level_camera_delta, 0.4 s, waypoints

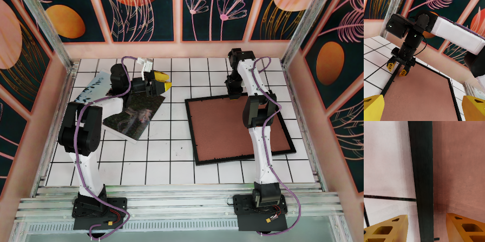R 243 920 682, -1 100 2, 12 2 -99, 34. L -53 719 597, 98 0 19, 17 -48 -86, 70. Camera 948, 0 87 50, 100 0 0

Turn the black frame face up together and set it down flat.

R499512501500499500501 L500500500500500500499
